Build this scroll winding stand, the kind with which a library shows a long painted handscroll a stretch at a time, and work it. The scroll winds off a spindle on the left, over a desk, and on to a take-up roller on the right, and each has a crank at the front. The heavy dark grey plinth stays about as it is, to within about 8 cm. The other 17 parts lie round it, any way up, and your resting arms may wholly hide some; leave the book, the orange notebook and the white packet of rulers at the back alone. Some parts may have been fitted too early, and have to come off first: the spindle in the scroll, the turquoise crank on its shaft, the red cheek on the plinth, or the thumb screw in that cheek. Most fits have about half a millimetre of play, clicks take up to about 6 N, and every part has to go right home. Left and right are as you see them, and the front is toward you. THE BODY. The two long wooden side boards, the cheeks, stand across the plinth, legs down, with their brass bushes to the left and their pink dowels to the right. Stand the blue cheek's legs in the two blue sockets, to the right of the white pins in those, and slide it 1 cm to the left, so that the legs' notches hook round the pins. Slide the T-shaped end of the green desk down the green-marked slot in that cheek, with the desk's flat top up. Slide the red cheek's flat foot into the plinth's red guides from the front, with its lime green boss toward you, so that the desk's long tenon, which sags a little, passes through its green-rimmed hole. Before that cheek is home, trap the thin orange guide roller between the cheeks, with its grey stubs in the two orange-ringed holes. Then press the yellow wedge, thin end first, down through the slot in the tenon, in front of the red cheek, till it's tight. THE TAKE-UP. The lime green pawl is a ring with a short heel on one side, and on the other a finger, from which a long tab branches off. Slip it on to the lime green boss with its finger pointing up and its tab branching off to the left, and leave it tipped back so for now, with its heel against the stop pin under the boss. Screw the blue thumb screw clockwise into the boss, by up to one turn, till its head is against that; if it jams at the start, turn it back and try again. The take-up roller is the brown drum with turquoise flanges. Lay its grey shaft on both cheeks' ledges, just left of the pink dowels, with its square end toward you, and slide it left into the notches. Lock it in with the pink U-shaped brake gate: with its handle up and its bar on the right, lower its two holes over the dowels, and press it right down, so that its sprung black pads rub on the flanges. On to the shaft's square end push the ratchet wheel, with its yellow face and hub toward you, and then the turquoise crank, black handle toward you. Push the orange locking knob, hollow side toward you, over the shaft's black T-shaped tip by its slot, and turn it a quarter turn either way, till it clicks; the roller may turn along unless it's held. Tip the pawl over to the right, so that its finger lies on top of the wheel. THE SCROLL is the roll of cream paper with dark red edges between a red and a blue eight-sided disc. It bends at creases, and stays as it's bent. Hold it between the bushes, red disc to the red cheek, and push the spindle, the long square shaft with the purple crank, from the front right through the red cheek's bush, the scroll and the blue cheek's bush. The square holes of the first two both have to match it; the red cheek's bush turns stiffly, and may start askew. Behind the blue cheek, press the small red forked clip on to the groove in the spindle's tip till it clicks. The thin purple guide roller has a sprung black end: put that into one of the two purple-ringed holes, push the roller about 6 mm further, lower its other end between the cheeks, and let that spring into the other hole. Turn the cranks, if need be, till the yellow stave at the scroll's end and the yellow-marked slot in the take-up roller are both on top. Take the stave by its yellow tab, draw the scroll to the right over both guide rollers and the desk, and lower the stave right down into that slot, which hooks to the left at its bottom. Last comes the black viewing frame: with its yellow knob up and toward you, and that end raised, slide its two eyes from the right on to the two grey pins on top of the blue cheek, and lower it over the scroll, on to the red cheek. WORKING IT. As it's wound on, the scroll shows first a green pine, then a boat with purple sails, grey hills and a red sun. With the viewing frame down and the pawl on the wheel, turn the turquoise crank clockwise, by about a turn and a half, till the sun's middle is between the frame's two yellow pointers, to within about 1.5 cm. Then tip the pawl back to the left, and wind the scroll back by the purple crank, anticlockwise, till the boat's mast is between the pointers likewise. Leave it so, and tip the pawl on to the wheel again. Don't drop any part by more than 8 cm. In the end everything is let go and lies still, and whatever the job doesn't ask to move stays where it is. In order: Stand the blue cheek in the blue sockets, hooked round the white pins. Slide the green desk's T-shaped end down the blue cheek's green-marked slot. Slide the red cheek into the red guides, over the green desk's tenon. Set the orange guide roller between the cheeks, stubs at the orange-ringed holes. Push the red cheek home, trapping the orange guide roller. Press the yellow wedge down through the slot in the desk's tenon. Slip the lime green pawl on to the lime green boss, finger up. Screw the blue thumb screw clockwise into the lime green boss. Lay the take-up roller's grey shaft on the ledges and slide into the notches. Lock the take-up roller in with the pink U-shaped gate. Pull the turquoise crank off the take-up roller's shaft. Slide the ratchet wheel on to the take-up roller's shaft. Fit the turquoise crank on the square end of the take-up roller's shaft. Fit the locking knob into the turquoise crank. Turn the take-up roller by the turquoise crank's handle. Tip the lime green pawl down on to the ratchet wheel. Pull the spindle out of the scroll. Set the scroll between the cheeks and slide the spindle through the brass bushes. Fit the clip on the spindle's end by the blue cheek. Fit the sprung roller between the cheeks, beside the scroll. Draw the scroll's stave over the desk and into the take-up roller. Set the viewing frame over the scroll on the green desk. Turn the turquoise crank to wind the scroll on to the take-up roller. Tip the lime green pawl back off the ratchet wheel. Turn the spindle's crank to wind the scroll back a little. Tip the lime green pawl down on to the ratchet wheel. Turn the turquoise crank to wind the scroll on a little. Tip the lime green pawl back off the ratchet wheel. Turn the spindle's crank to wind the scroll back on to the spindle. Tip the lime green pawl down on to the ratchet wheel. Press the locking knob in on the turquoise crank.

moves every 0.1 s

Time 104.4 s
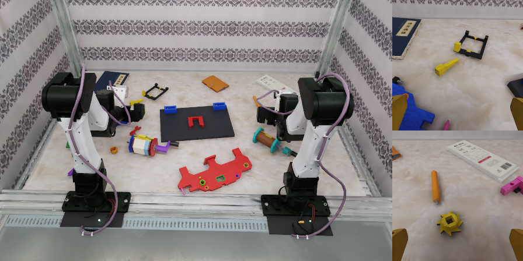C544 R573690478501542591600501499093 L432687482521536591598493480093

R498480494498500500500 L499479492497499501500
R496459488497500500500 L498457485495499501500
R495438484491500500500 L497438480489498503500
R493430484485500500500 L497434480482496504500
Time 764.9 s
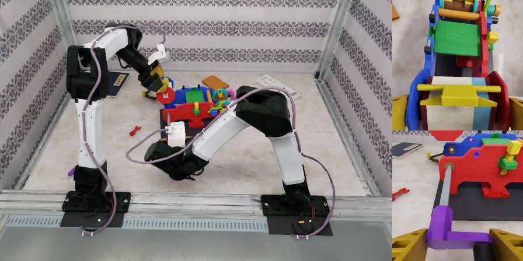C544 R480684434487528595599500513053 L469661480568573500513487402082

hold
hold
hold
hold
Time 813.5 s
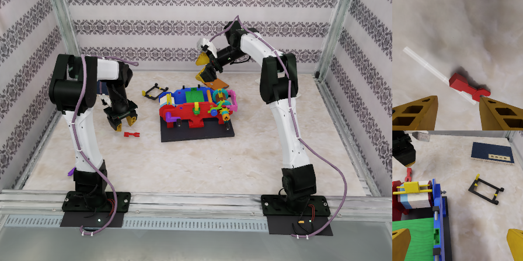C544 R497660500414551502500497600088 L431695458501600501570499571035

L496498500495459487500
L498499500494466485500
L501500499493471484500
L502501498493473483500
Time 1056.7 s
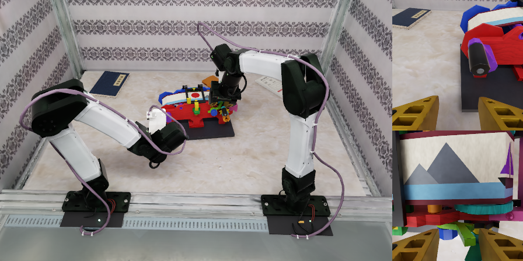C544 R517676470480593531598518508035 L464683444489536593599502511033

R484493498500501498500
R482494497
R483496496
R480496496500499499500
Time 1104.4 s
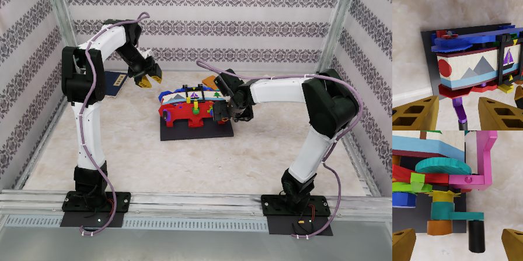C544 R528680461496580560599498511078 L460662480547587513588453498033

hold
R501502503
R501504504
R501506506
R500507507
R499506505
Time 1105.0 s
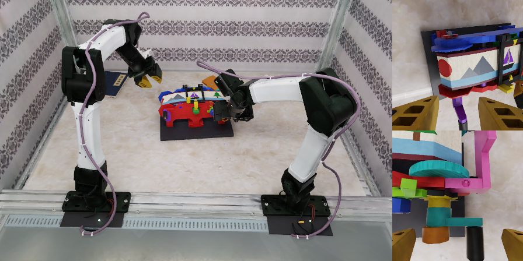C544 R529682462496580560600497510078 L460662480547587513588453498033

R499506504
R499507504
R500507503
R501508503
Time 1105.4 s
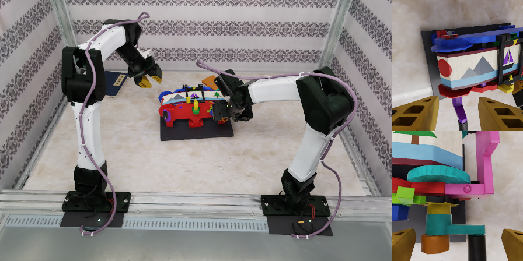C544 R529683464496579561600498510078 L460662480547587513588453498033

R501509503
R501509502
R501508500
R501507498
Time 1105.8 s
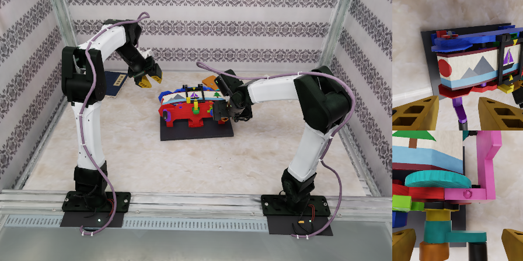C544 R528683465496579561600498510078 L460662480547587513588453498033

R501506498
R502506497
R502507497
R502507497
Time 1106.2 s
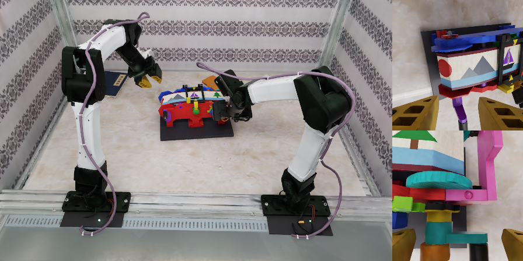C544 R528684465495579561599498510078 L460662480547587513588453498033

R502506497
R501503498
hold
hold
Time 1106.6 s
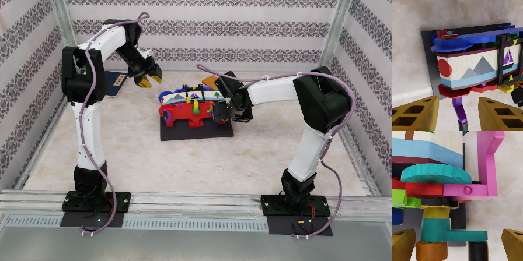C544 R529685465496579561599498510078 L460662480547587513588453498033

hold
hold
R502500500500500499460
R503500500500500499460
R505500500500500499460
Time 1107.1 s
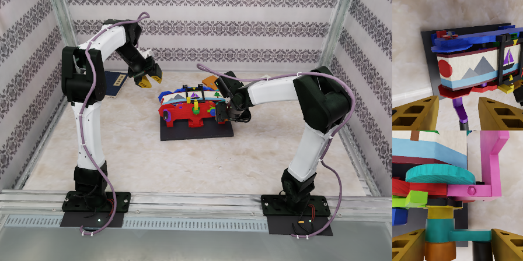C544 R528685465494579561599499511056 L460662480547587513588453498033

R509501500500501498460
R511501500499502497460
R513501500499502497460
R514501500499502496490
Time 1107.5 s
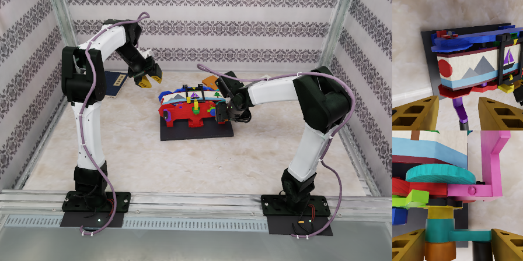C544 R528685465494579561599499511056 L460662480547587513588453498033

R514501499499503496490
R515501499499503495490
R515501499500503495490
R515501499499503495490
R515501499499503495490
R512501499500503496490
R509500499500502497490
R507500499500502498490
R506500499500502498490
R505500499500502498490
R505500499500502497490
R505500499500502497490
R505500499500502498490
R505500499500502498490
R505500499500502497490
R505500499500502498490
R505500499500502498490
R505500499500502498490
R505500499
R505500499
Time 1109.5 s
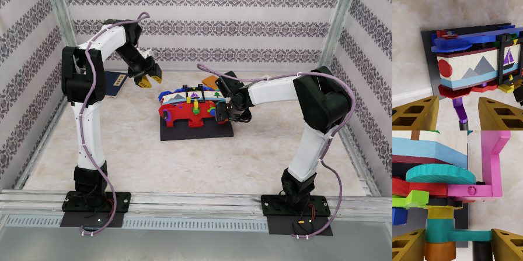C544 R528685465494579561599499512056 L460662480547587513588453498033

R504500499
R504500500
R504500500
R504500500
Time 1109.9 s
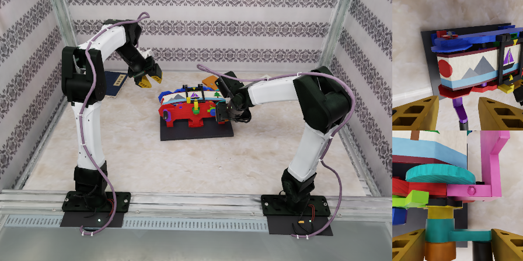C544 R528685465494579561599499511056 L460662480547587513588453498033

R503500500
R503499500
R503499500
R503499501
R503499500
R502499500
R502499500
R501499500500500499524
R501500500500500499524
R500500500500500499521
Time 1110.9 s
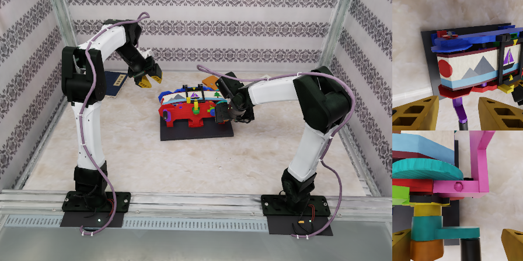C544 R531686465499580560599495509078 L460662480547587513588453498033

R492498501500498503500
R491498501500498503500
R491498502500498503500
R491495500501498504500
R491492498501498503500
R492490496500498503500
R493487494500498503500
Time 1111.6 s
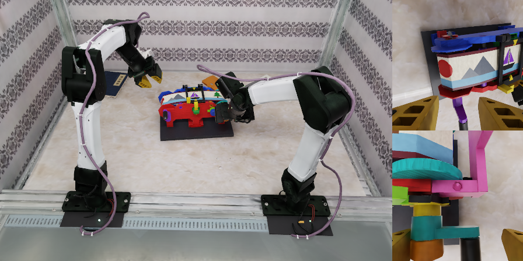C544 R531685464499580560600495508078 L460662480547587513588453498033

R493485493501498503500
R493483492501498503500
R493477489502498504500
R494472486502498504500
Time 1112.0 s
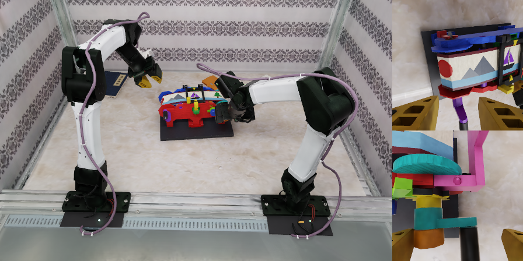C544 R531683462500580560600494508078 L460662480547587513588453498033

R494468483502498504500
R493468482501497504500
R491476487501497504500
R488485493500496505500
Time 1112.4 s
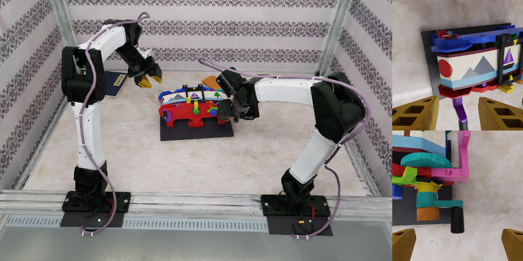C544 R533676457503580560599492506078 L460662480547587513588453498033

R487491497500496506500
R485491499501496507500
R484490500502496507500
R483490501502496508500
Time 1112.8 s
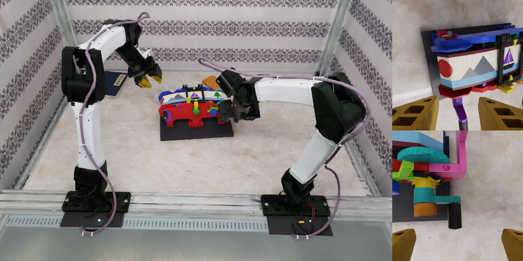C544 R534677456503580559599491507078 L460662480547587513588453498033

R484490501502496507500
R486492501502497507500
R488495501501497506500
R492498501501498504500
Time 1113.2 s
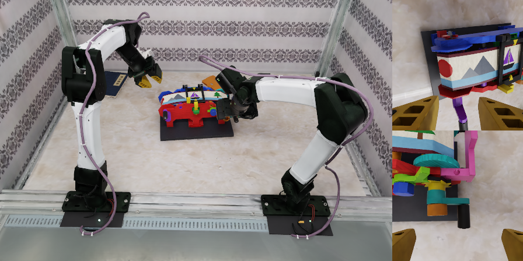C544 R531674456498580560599495509078 L460662480547587513588453498033

R495499502
R497499502
hold
hold
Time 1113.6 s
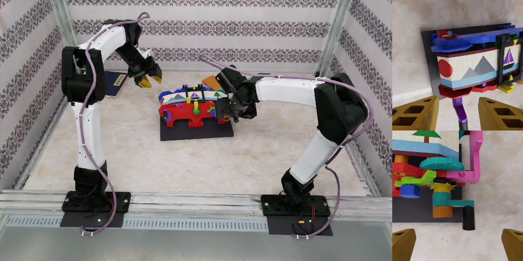C544 R530674457496579561600497510078 L460662480547587513588453498033

hold
hold
hold
hold
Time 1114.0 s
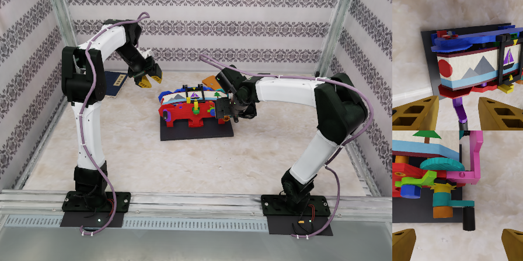C544 R530674457496579561600498510078 L460662480547587513588453498033

hold
hold
hold
hold
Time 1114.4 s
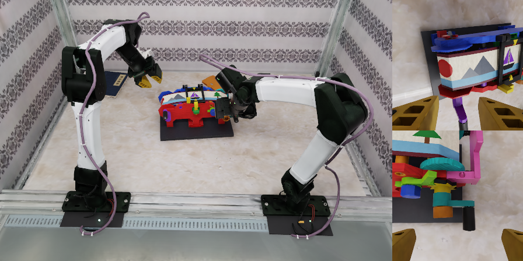C544 R530674457496579561600498510078 L460662480547587513588453498033

hold
hold
hold
hold
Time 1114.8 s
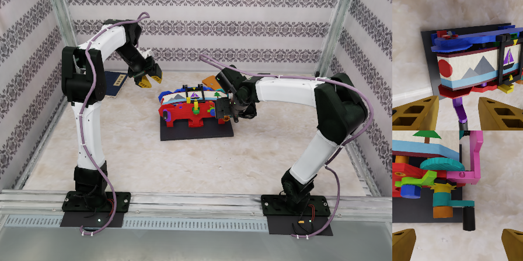C544 R530674457496579561600498510078 L460662480547587513588453498033

done
